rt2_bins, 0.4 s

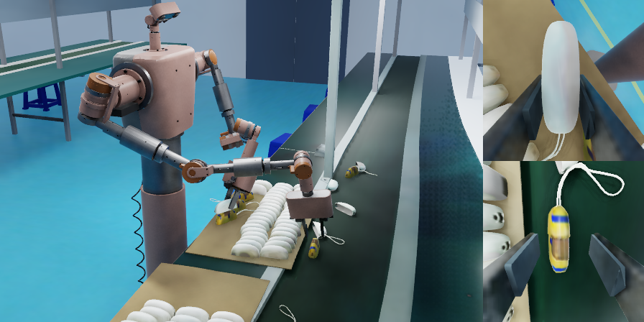R 643 -122 51, 15 19 -97, 98 9 17, 47. L 298 -40 66, -23 -43 -88, -87 50 -2, 26. Camera 943 -1677 883, -32 88 -34, 94 34 0

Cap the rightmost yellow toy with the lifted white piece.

0 128 128 128 128 128 128 105 129 128 125 128 128 128 255
